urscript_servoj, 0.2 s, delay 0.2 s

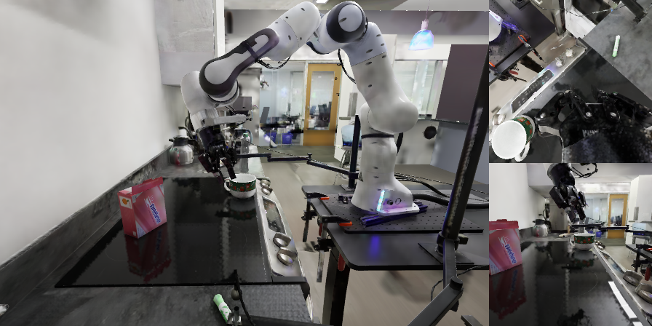R joints -5 23 10 -106 16 108 41, 538 113 190, -35 30 -89, 70 72 -3, 45. Camera 490 814 433, -1 -96 -27, -100 1 0
servoj([-0.0923, 0.3977, 0.1742, -1.8476, 0.2741, 1.8929, 0.7096])
rq_move(126)

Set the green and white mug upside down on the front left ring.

servoj([-0.1481, 0.4629, 0.1443, -1.7465, 0.2290, 1.8251, 0.5543])
rq_move(127)
